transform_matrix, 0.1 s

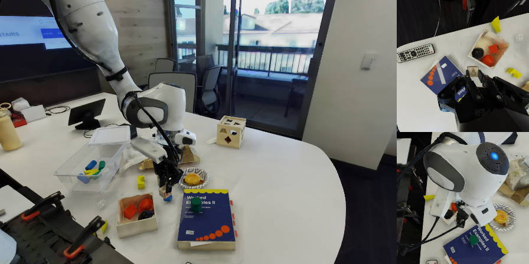R 430 -159 156, -20 3 -98, 24 97 -2, 31. Camera 9 -546 638, 77 46 -44, 51 -86 -2
matrix: -0.949 0.244 -0.197 0.430 0.243 0.970 0.032 -0.159 0.199 -0.018 -0.980 0.156; gripper: 0.031

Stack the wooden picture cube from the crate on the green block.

matrix: -0.951 0.219 -0.220 0.476 0.213 0.976 0.049 -0.222 0.225 0.000 -0.974 0.168; gripper: 0.000
